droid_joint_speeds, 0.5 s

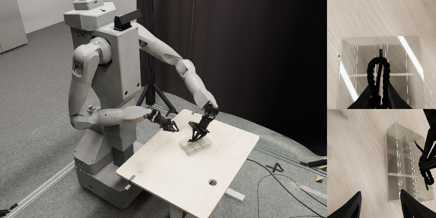R joints 13 -12 35 113 52 -33 30, 420 62 82, 67 40 -63, 75 -37 55, 50. L joints 43 34 -63 -76 -3 1 75, 562 63 75, -24 -48 -85, -88 47 -1, 21. Camera 1215 -1293 1323, -45 69 -56, 84 55 0

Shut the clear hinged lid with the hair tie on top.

[0.01, 0.01, 0.00, 0.00, 0.00, 0.01, 0.00, 0.45, -0.01, 0.01, 0.01, 0.00, 0.00, -0.01, 0.00, 0.50]
